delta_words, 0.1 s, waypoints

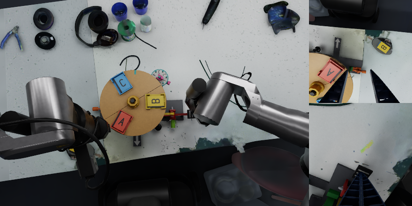R 143 796 97, -2 100 0, 53 1 -85, 0. L -181 652 14, 2 99 -12, -97 -1 -25, 47. Camera 859, 0 99 17, 100 0 0

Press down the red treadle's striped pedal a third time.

R right 1 down 22 near 3 tipnear 1 open 1 L right 14 away 6 cw 4 close 1
